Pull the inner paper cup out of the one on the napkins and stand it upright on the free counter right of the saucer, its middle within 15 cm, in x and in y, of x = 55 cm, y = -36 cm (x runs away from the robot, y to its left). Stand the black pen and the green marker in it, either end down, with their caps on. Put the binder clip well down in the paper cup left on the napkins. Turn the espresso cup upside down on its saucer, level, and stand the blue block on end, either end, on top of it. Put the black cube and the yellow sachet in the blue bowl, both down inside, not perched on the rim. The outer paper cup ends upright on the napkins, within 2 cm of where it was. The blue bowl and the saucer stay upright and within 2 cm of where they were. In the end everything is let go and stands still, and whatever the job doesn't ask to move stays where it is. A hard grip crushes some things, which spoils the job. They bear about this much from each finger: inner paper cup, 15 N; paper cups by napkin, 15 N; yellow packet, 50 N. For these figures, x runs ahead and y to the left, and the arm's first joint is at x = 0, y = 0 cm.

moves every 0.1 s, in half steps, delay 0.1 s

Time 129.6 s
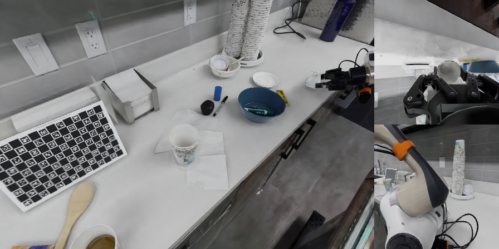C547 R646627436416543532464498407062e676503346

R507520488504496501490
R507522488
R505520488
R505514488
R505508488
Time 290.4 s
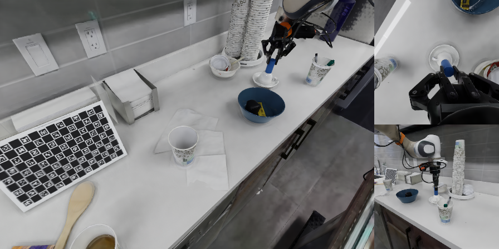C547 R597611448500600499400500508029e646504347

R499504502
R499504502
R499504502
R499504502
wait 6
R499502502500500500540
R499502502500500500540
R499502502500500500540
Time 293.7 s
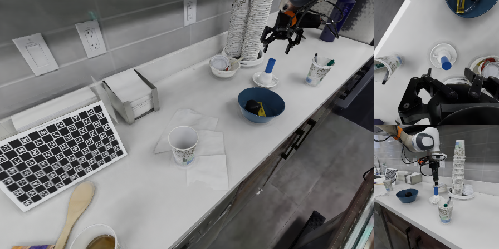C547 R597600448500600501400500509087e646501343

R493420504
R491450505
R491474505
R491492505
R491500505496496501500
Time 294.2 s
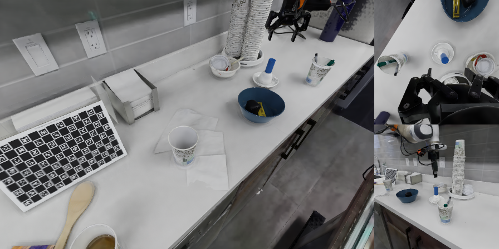C547 R598588448500600501401500510087e647498340

R490500507
R490500507
R490500507
R492502509
R494504508
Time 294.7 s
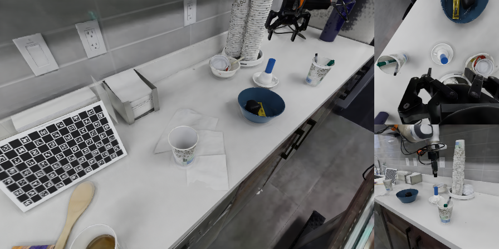C547 R597587448500600500400500509087e647499340

R498504507
R499502504
hold
hold
hold
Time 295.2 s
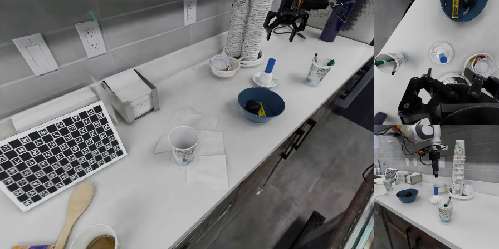C547 R596588449500600500400500509087e646500342

hold
hold
hold
hold
hold
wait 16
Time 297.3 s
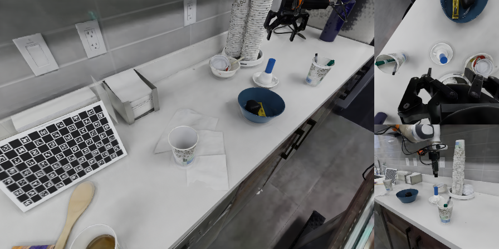C547 R596588449500600500400500509087e646499341

done
